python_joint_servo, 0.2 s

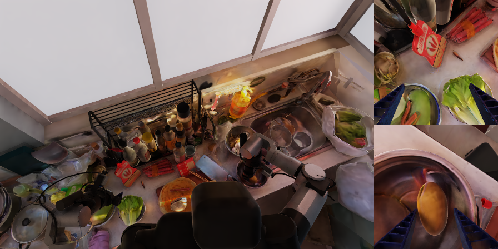R joints -56 -59 62 -92 -77 93 84, 286 -295 51, -34 -20 -92, -75 64 14, 58. L joints 46 55 50 -132 88 67 114, 237 417 202, 51 -20 -84, -40 -92 -2, 103. Camera 40 55 1202, 46 -1 -89, -5 -100 -2
right.servo_j([-0.982, -1.035, 1.075, -1.601, -1.352, 1.626, 1.463])
right.gripper.move(0.058)
left.servo_j([0.800, 0.956, 0.876, -2.308, 1.536, 1.177, 1.991])
left.gripper.move(0.103)

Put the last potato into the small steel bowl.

right.servo_j([-1.036, -1.070, 1.038, -1.649, -1.406, 1.695, 1.485])
right.gripper.move(0.057)
